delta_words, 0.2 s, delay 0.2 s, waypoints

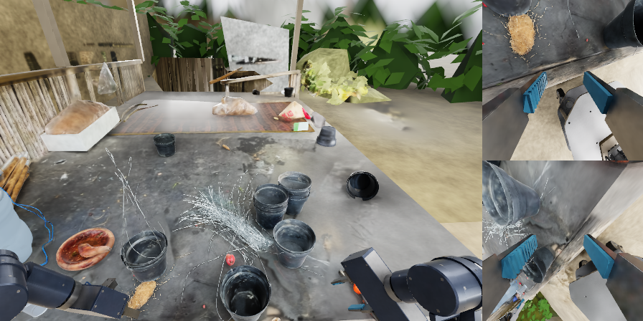R 271 595 342, -28 87 41, 50 50 -71, 61. L -280 611 303, 39 89 24, 91 -33 -25, 48. Base. Camera 754, 0 50 87, 100 -1 0

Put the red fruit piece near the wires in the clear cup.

R right 0 close 1 L close 1 B515489500
